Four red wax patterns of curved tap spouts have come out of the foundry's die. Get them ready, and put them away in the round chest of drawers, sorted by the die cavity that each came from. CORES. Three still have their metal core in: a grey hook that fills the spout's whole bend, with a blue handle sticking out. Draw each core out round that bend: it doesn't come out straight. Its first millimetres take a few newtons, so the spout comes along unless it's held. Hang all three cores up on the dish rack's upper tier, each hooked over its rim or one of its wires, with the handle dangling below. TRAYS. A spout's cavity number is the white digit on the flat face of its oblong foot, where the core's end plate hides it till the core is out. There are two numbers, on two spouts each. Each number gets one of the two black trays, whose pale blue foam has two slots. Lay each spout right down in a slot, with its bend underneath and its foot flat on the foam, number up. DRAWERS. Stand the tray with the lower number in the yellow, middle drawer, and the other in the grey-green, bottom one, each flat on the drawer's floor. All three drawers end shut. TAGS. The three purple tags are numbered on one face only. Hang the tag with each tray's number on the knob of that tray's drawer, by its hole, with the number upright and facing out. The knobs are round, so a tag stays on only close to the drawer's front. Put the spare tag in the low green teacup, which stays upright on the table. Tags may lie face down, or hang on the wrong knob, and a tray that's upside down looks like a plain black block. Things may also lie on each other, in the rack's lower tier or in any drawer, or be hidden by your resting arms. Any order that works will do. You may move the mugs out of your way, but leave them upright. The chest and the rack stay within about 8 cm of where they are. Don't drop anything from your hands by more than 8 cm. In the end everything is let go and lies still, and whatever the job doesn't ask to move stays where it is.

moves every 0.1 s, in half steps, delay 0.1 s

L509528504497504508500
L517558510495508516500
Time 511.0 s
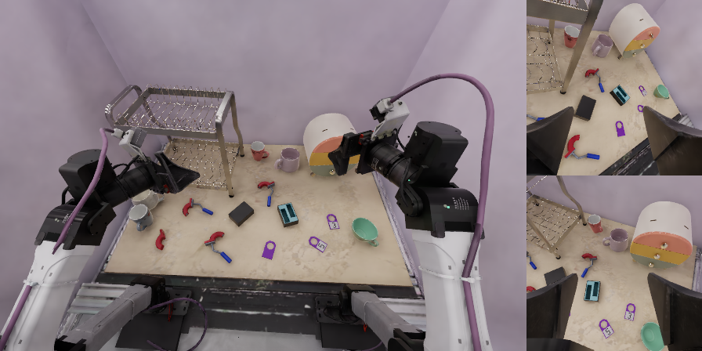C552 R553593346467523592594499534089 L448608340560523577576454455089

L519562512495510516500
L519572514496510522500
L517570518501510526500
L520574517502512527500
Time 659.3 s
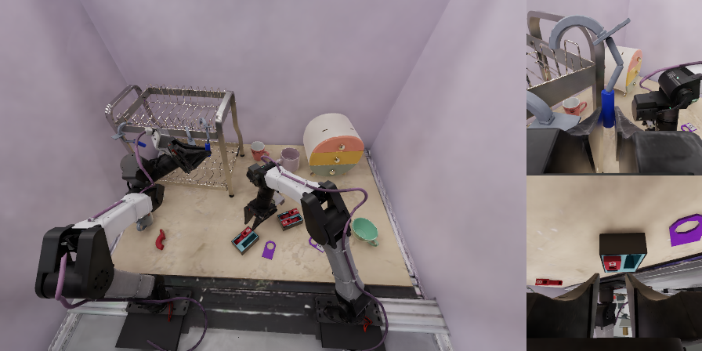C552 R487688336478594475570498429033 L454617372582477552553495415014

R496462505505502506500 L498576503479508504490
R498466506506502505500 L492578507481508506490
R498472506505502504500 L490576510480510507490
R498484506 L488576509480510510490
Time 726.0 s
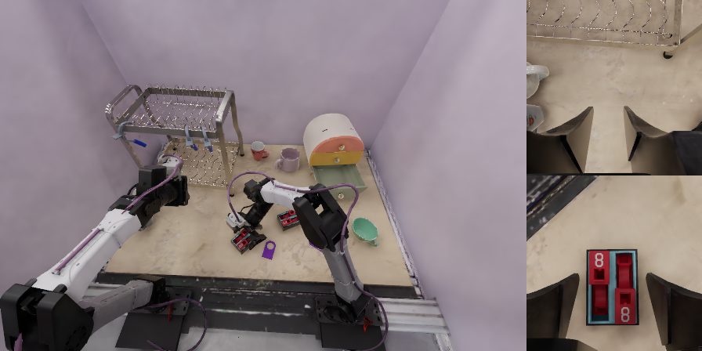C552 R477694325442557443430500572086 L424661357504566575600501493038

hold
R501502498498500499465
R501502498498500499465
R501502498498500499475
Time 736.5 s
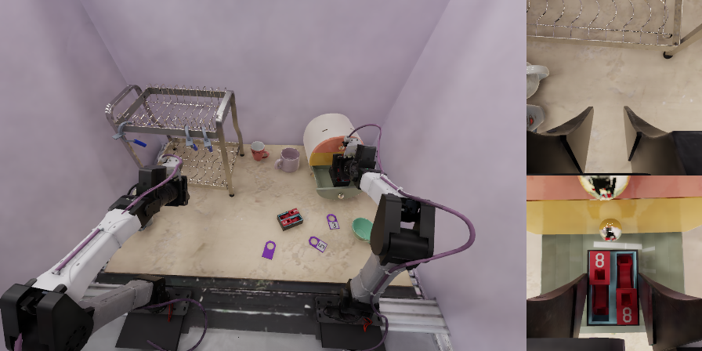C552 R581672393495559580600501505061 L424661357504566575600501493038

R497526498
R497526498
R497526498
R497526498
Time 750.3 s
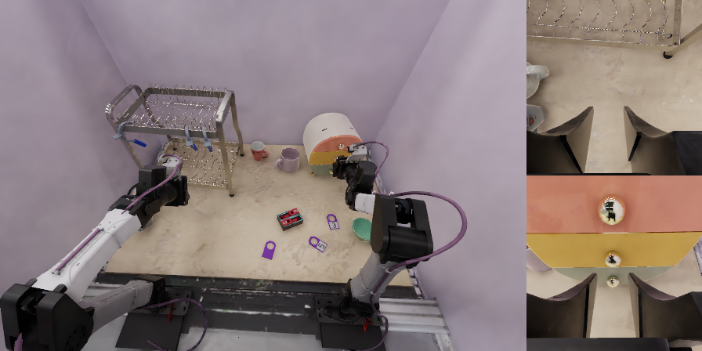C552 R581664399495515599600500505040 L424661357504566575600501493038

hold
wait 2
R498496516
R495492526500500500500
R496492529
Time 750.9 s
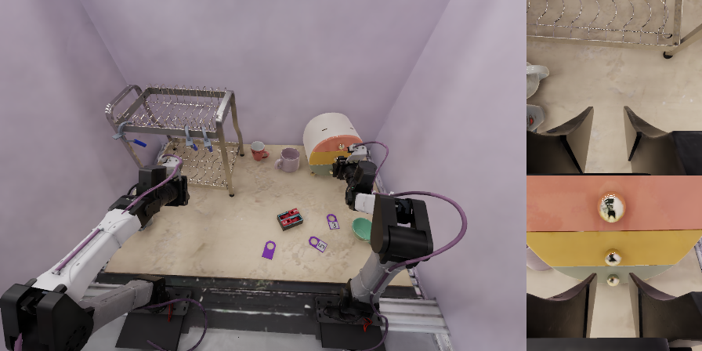C552 R581664398495516599600500505040 L424661357504566575600501493038

R492492537
R490504537498498499500
R488514533
R490520533
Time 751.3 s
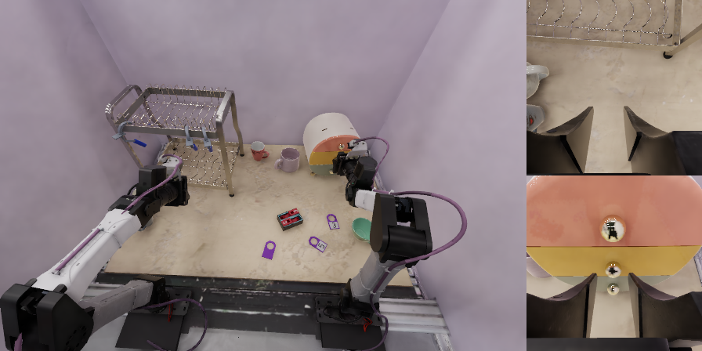C552 R580661402494514599600500506040 L424661357504566575600501493038

R494518531
R496516532
R498516526
R500518520
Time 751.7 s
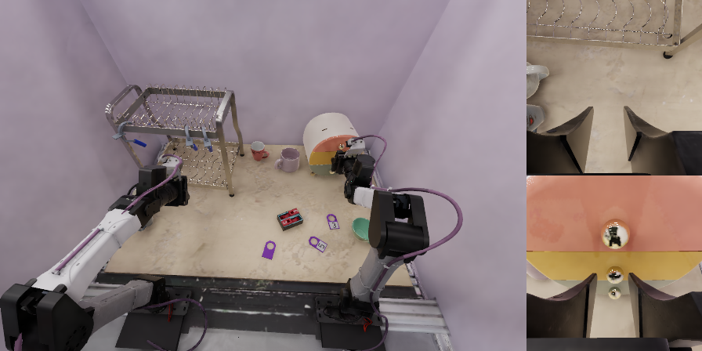C552 R580662404493515599600500507040 L424661357504566575600501493038

R500516517
R500514517
R500512517
R500512517
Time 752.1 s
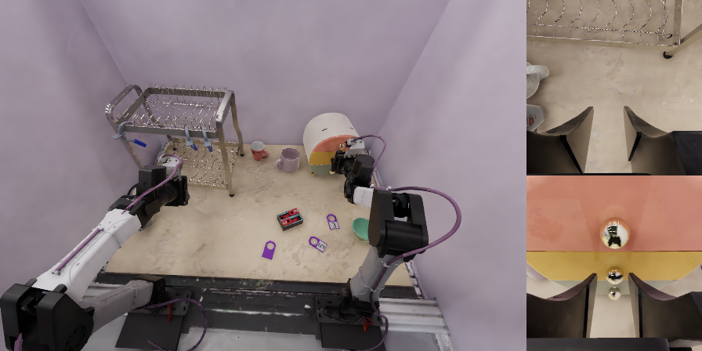C552 R580663404493516599600500507040 L424661357504566575600501493038

R500512517
R499510514
R498504509
R499496504
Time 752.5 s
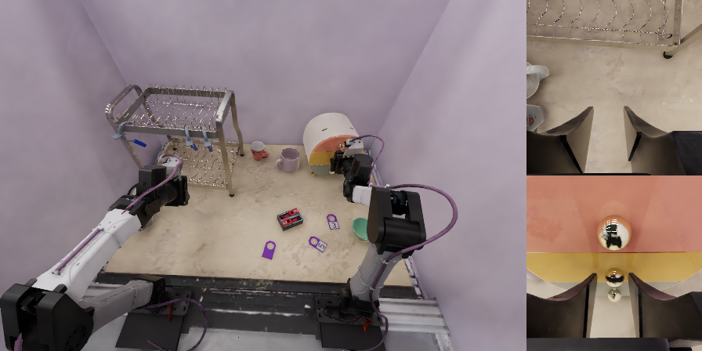C552 R579665406493517598600501507040 L424661357504566575600501493038

R502494501
hold
hold
hold
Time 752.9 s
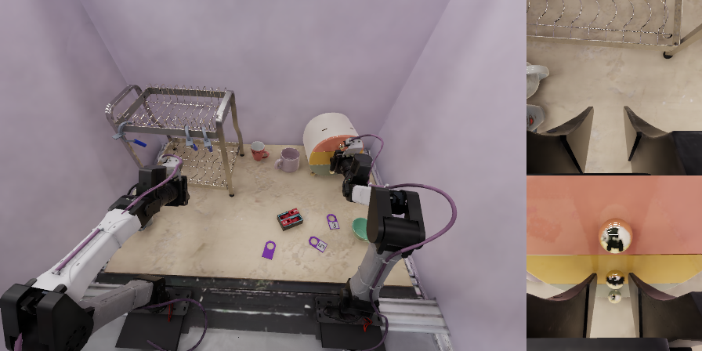C552 R579665407494516598600500506040 L424661357504566575600501493038

R500498500503498500477
R500498500503498500477
R500498500503498500484
R498498499502498501494
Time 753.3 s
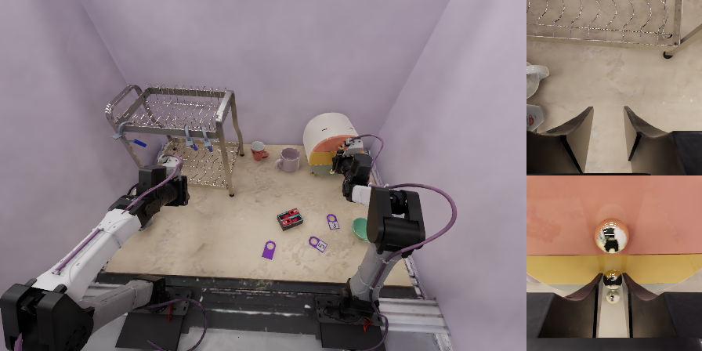C552 R580665407495516599600500505024 L424661357504566575600501493038

R498498499502498501494
R498498499502498501494
R498500499502498501504
hold
R500500490
R503500480
R506500462504500501500
R508500443
R509502422
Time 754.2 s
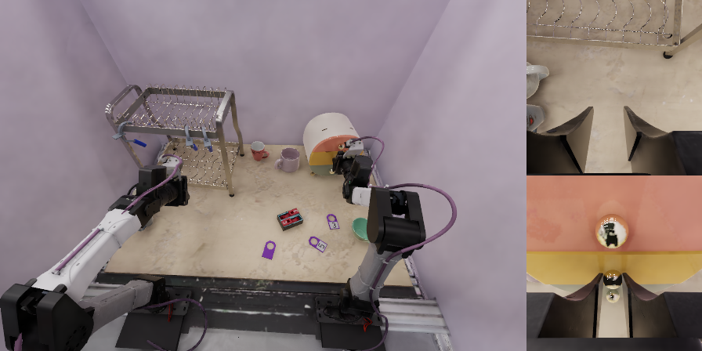C552 R580665405494514599600500506024 L424661357504566575600501493038

R509502412
R510502407
R508502406
R509502412
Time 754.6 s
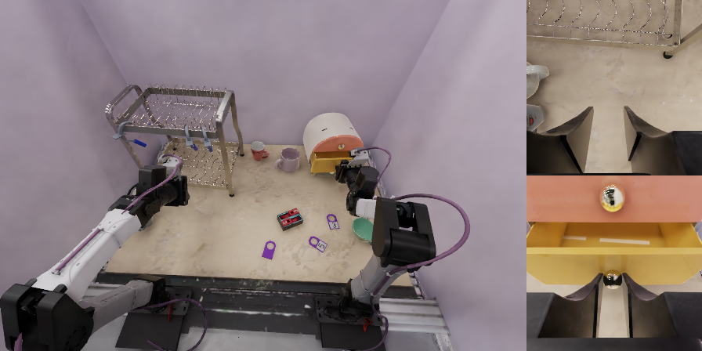C552 R581664393494512599600500507024 L424661357504566575600501493038

R507504420
R506504435
R505504446
R506504455
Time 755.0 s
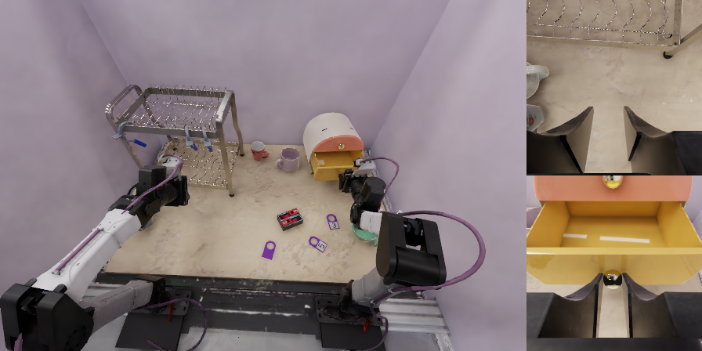C552 R581664382493513599600500507024 L424661357504566575600501493038

R506504459
R505504464
R503504472
R504506475
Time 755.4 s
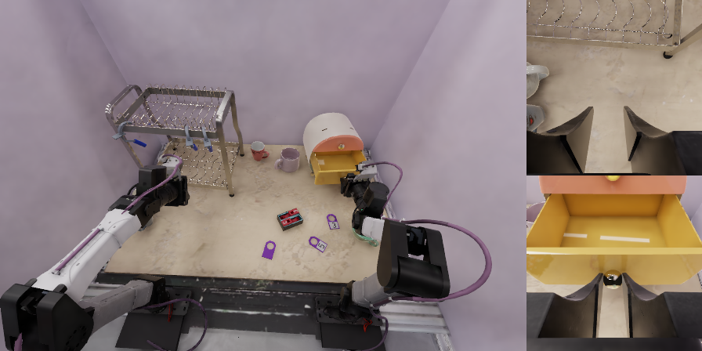C552 R582664377493513599600500507024 L424661357504566575600501493038

R505506474
R504506471
R504506468
R504506475
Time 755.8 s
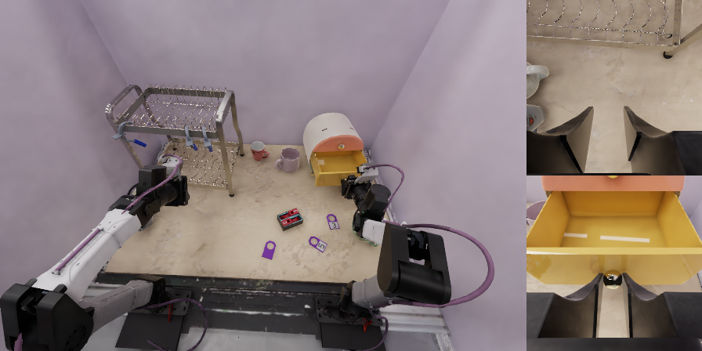C552 R582664375493512599600500507024 L424661357504566575600501493038

R503506480
R504506485494502501500
R502506487494502501500
R502506487494502501500
R502506487494502501500
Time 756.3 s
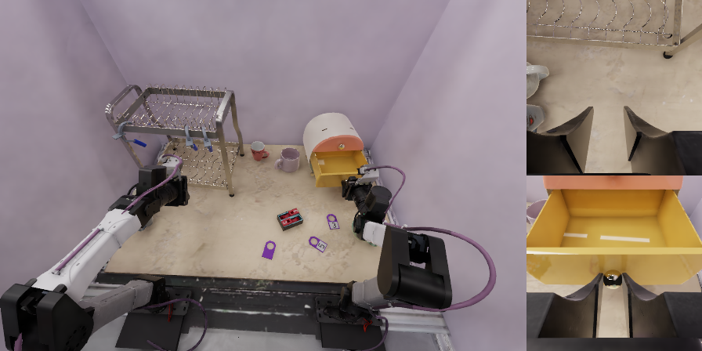C552 R582664374493512599600500507024 L424661357504566575600501493038

R503506490
R503506492
R502506497
R501506498
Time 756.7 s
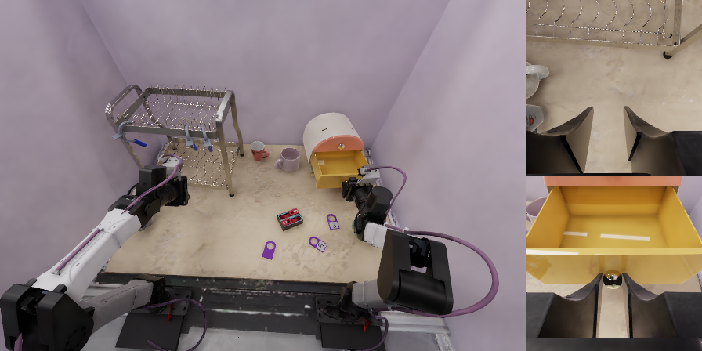C552 R582664373493514599600500507024 L424661357504566575600501493038

R501506498
R501506498
R501506498
R501504498
R501504498
R501504498
R500504500
R500504500
R500504500
R500504500
R500504500
R500504500
R500504500
R500504500
R500504500
R500504500499500502517
R500504500499500502517
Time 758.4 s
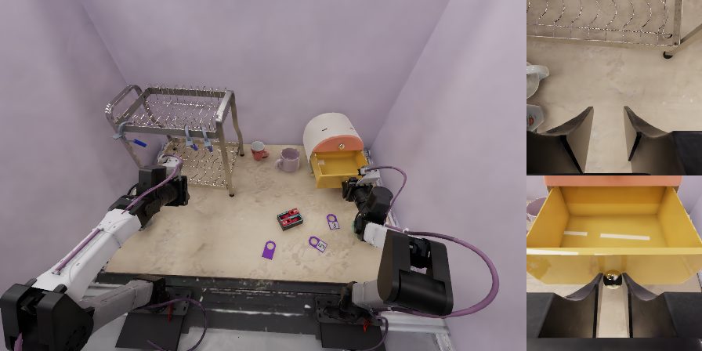C552 R582664373493514599600500507025 L424661357504566575600501493038

R500502500500500500514
R499496502
R500494503
R500492503
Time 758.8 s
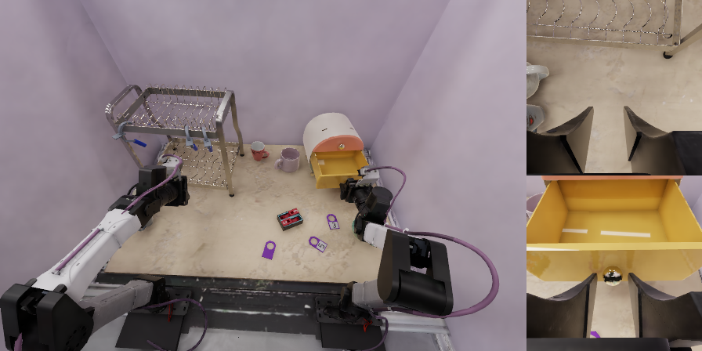C552 R582665372493516599600501506040 L424661357504566575600501493038

R500492503
R500492503
R500492503
R500490480
R501490458502502501500
R498494446495506506500
R494486448491508508500
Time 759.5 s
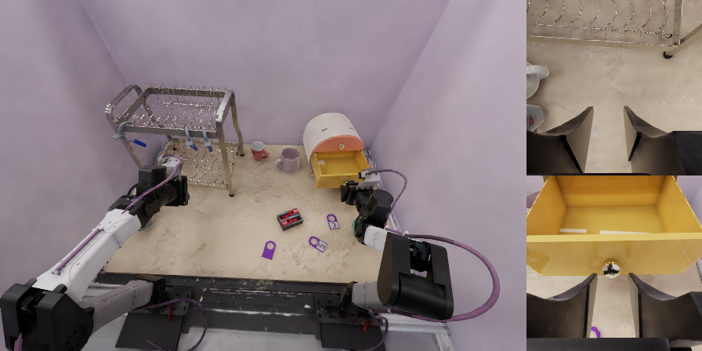C552 R583666369495516599600501505040 L424661357504566575600501493038

R480500460480512517500
R474528465466518525500
R467548468456524529500
R467552470452528531500
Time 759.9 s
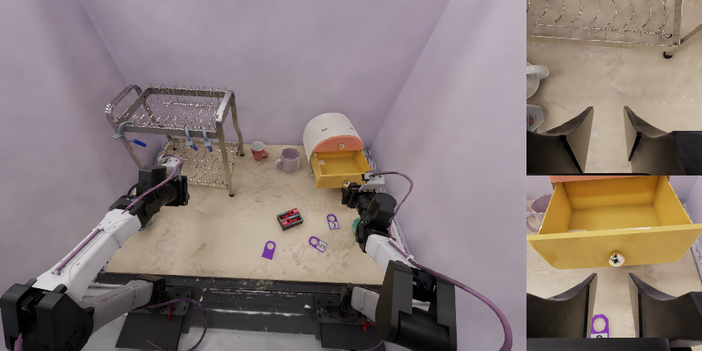C552 R579664363498522598600508500040 L424661357504566575600501493038

R470542473452532531540
R474528475454534528540
R466524475454536528538
R463526472454536528511
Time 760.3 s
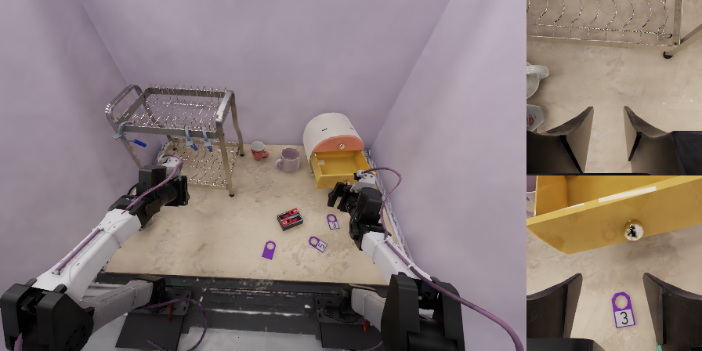C552 R573670360504543590597519486082 L424661357504566575600501493038

R456528469454536528506
R454532468452538527500
R446538465451538526500
R443538462451538526500
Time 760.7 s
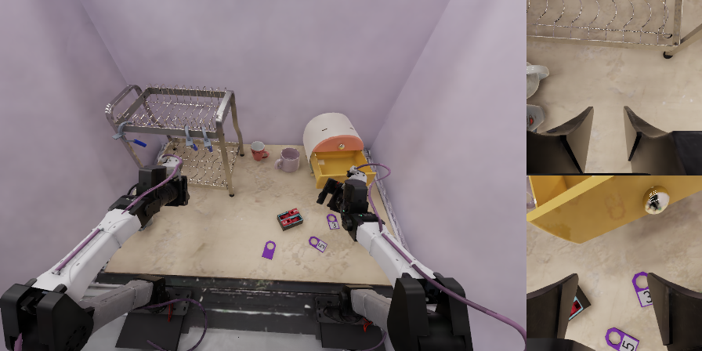C552 R563673357508560579591528470088 L424661357504566575600501493038

R442534457452540524500
R442532454453542522500
R440528450453542520500
R441528448454542518500
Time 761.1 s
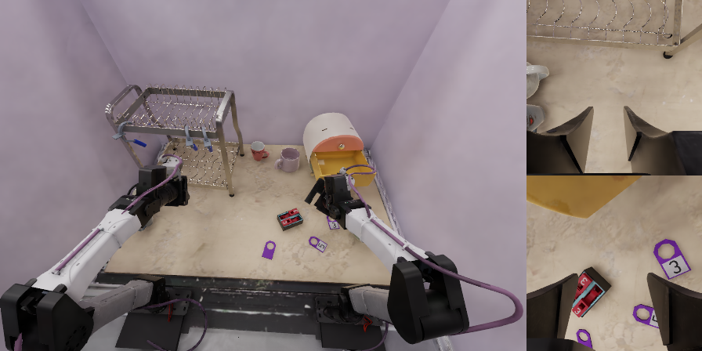C552 R553677354509575566584530455088 L424661357504566575600501493038

R447524448452544517500
R451522448454544515500
R455520454452544514500
R458518456453542512500
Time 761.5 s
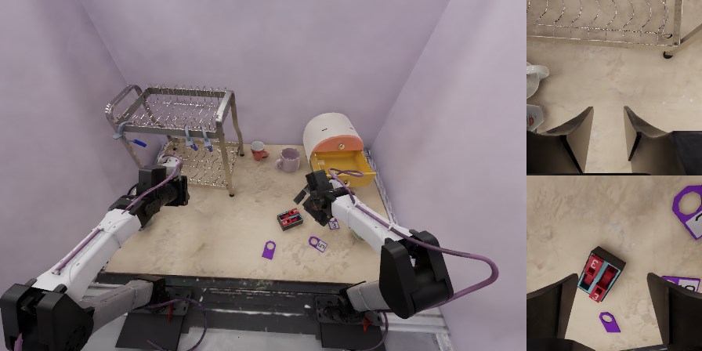C552 R542682349509588546570527434088 L424661357504566575600501493038

R459516464452540514500
R458514466451536516500
R471506468460526513500
R472506471462524511500
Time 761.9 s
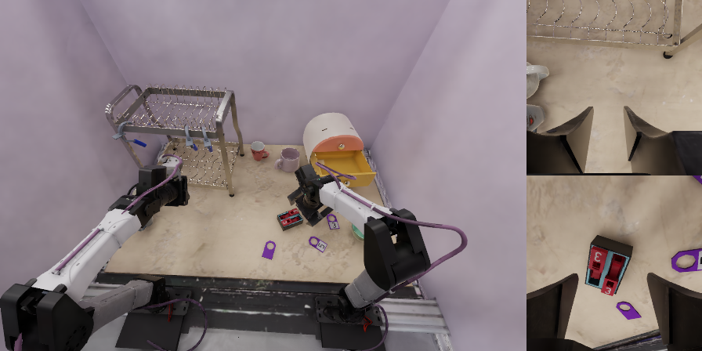C552 R536685349509595530557520421088 L424661357504566575600501493038

R476504472464520511500
R474502481464520511500
R483502480470514507500
R490500477472514507500
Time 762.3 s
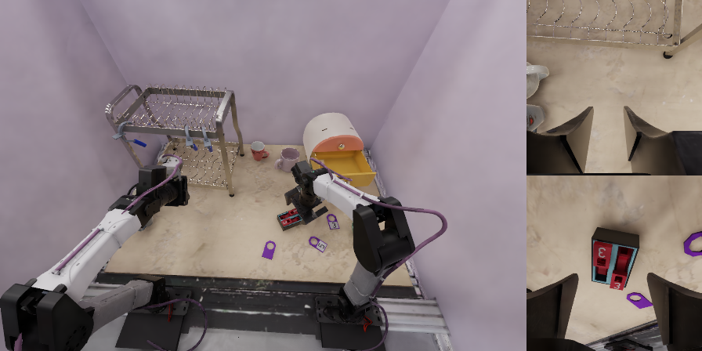C552 R532686349505598518549513414088 L424661357504566575600501493038

R493498480474514505500
R492498484474516505500
R493500490471516506500
R494500485471516506500
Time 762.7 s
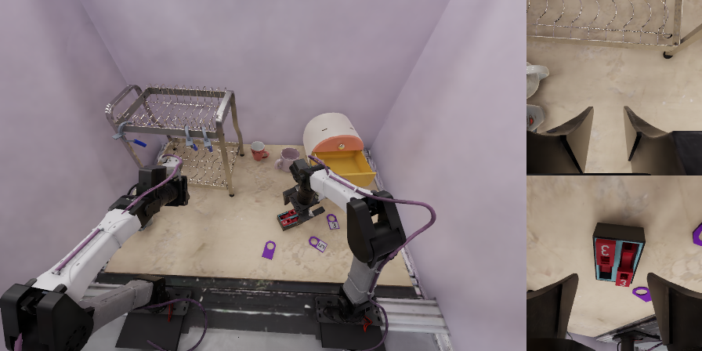C552 R529688351501599511544509411088 L424661357504566575600501493038

R497496480475512504500
R502494474480508500500
R503490472484504498500
R504490475487504498500
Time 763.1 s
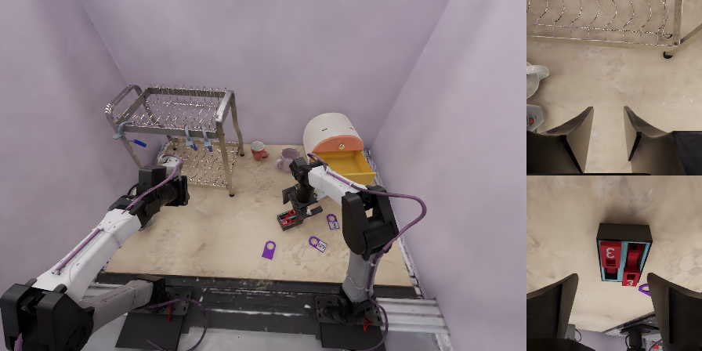C552 R528689351499600505540505408088 L424661357504566575600501493038

R505490476487502498500
R504490478487502498500
R506490479487502498500
R504494481490502497500
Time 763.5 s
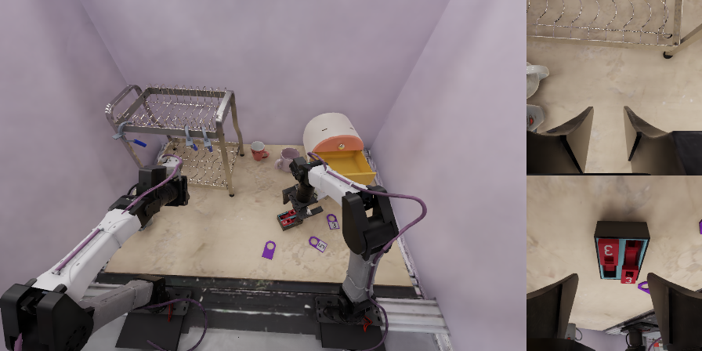C552 R528688351499600504539504408088 L424661357504566575600501493038

R506500482491502498500
R505504486494500498500
R503504492
R502504497
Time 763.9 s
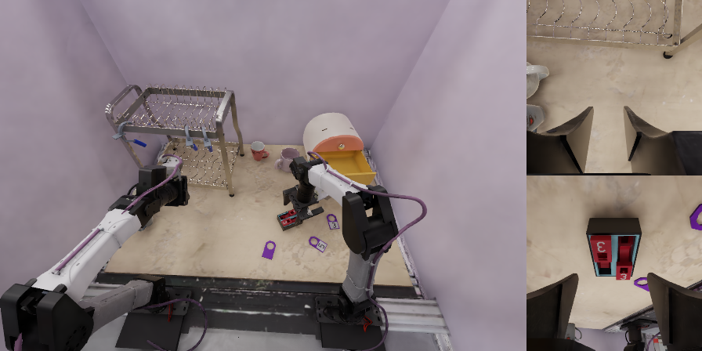C552 R528687349500600500538500408088 L424661357504566575600501493038

hold
hold
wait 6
R501518498
R500532500
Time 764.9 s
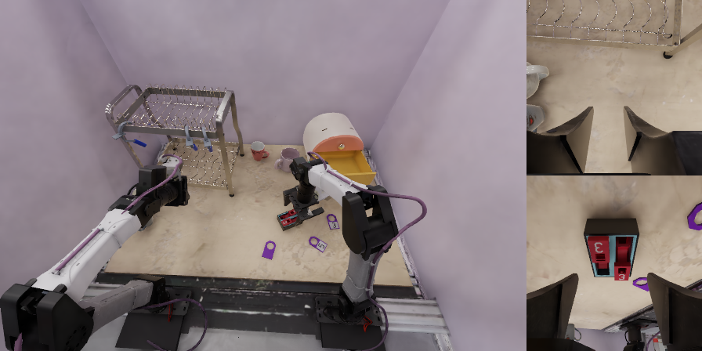C552 R529687348500600499538499408088 L424661357504566575600501493038

R499540502
R497540508
R496526512506500502500
R496520512508500503500
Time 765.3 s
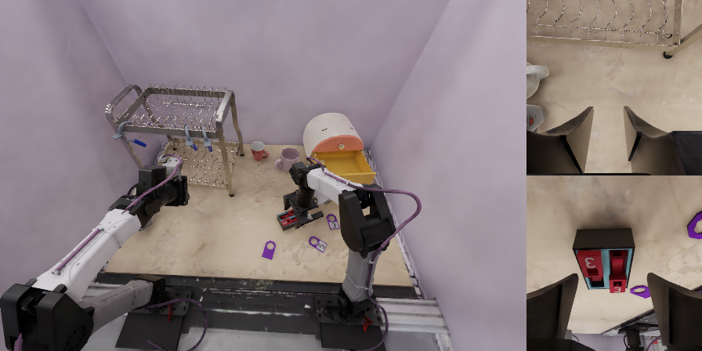C552 R529693347501600497538497408088 L424661357504566575600501493038

R496516512508500503500
R497516510
R496514509
R496516509
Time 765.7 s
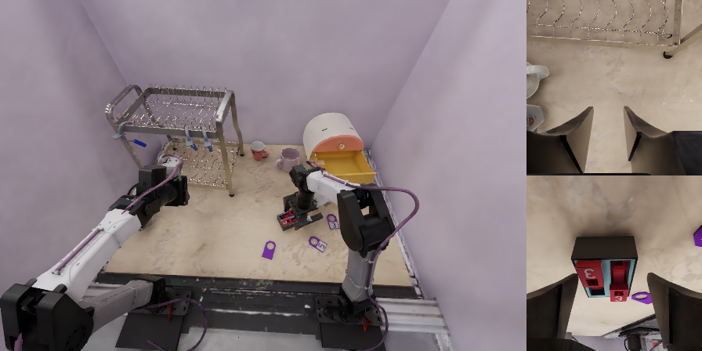C552 R529696347500600498538498408088 L424661357504566575600501493038

R497518508
R497514508
R495508506
R494500508502500501500
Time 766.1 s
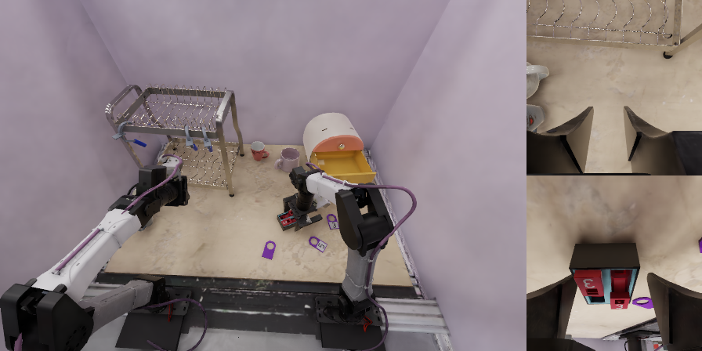C552 R529699347500600499538499408088 L424661357504566575600501493038

R494498508
R495498506
R494496508
R494494508
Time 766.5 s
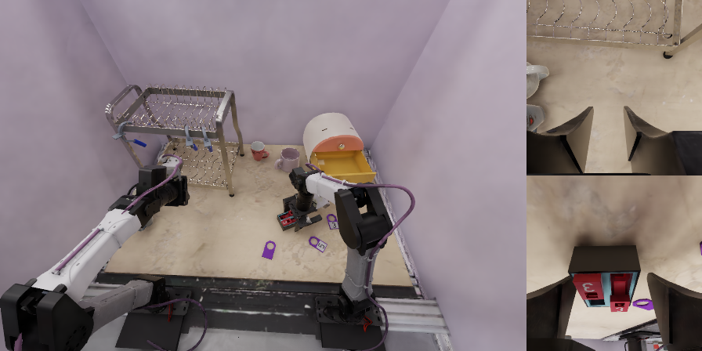C552 R529699347500600498538498408088 L424661357504566575600501493038

R494494508
R496494509
R496494509
R497494508
R498494506
hold
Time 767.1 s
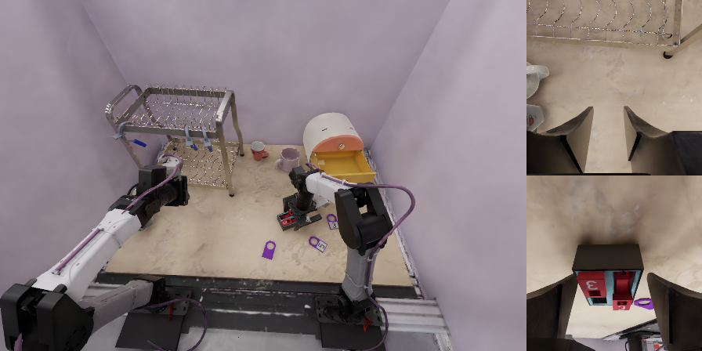C552 R529699348500600499538499408088 L424661357504566575600501493038

hold
hold
hold
hold
R500500500500500500463
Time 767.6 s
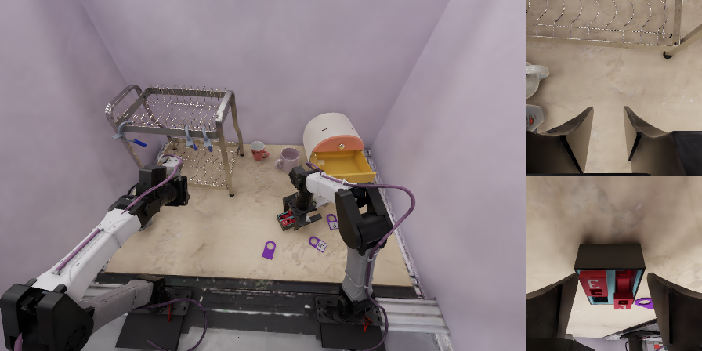C552 R529699348499600499538500408088 L424661357504566575600501493038

R500500500500500500463
R500500500500500500473
R500500500500500500491
R500500500500500500491
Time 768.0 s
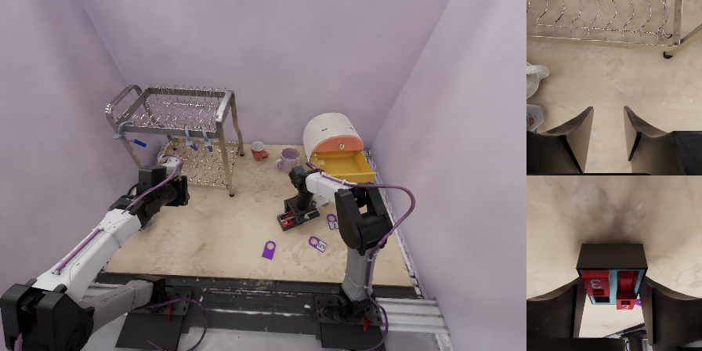C552 R529699348499600499538500408061 L424661357504566575600501493038

R500500500500500500491
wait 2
R500482500
R500464500
R491448498
R483438492
R462440484498508499490
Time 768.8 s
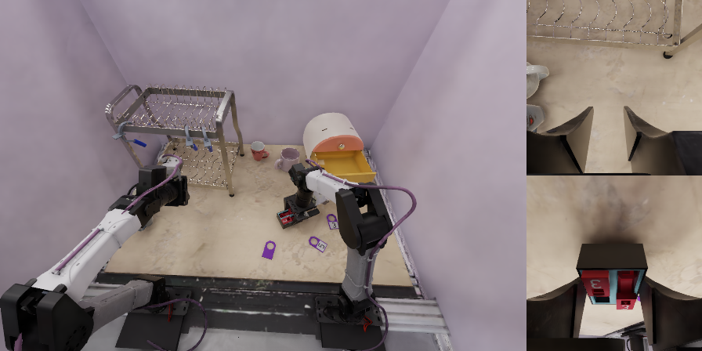C552 R528695350499600500538501408061 L424661357504566575600501493038

R439444482500514500490
R418456483500520500490
R410468490500524500490
R431478496498522499490
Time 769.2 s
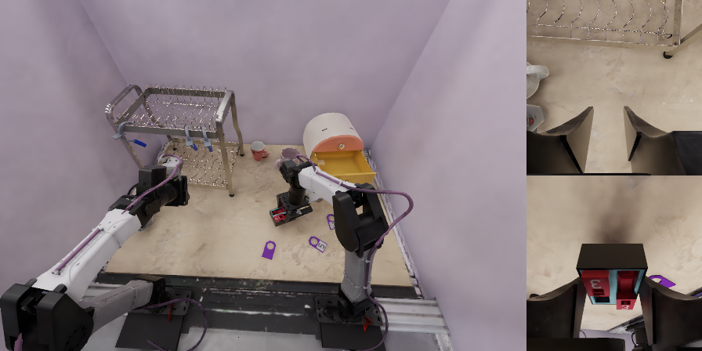C552 R517688350498600502534502406061 L424661357504566575600501493038

R437500500495522496490
R447518498492522494490
R461520496492518494490
R470522493494514495490
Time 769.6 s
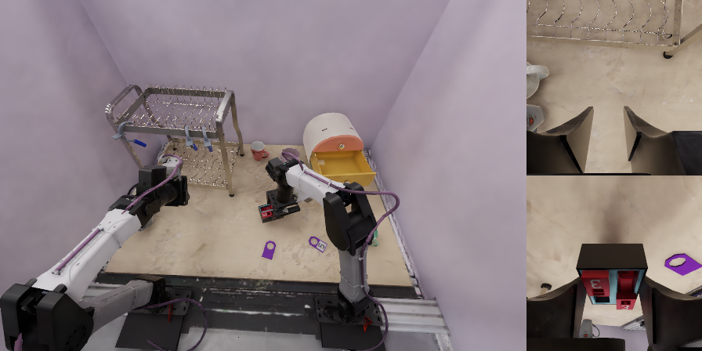C552 R508688351498600502527502404061 L424661357504566575600501493038

R481524496495510496490
R490530497496508495490
R491534496498506496490
R494526495
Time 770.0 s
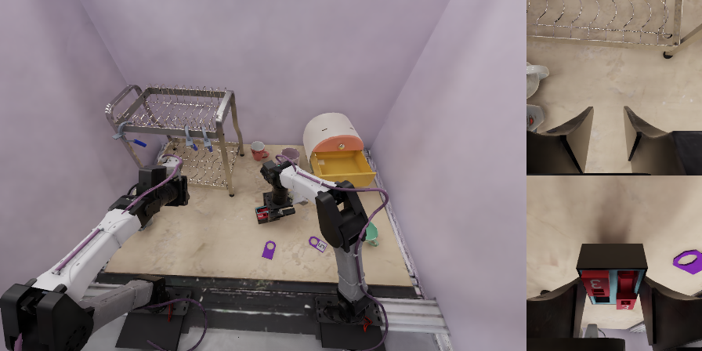C552 R505692351500600499522499403061 L424661357504566575600501493038

R495522496
R499526494
R501532488
R502532487
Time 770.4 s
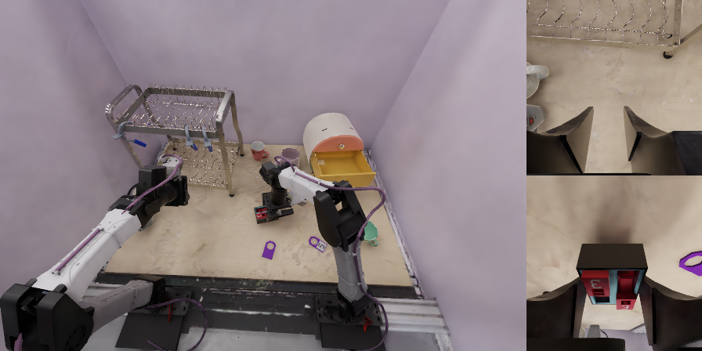C552 R504693352499600501521501402061 L424661357504566575600501493038

R504534485
R502534487
R502534487
R504530485
